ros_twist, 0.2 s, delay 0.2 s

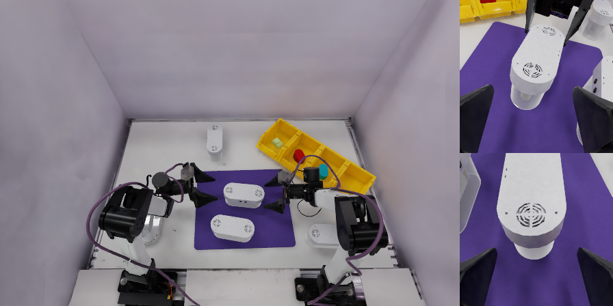R 321 -114 70, 7 97 -22, 100 -7 0, 86. L 320 97 123, 19 -98 2, -96 -18 20, 86. Camera -83 6 989, 55 3 -84, 4 -100 -1

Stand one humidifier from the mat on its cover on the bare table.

right_twist: {linear: {x: -0.002, y: 0.000, z: 0.002}, angular: {x: 0.01, y: -0.01, z: 0.00}}
right_gripper: {position: 0.087}
left_twist: {linear: {x: 0.000, y: 0.000, z: 0.000}, angular: {x: 0.00, y: 0.00, z: 0.00}}
left_gripper: {position: 0.087}
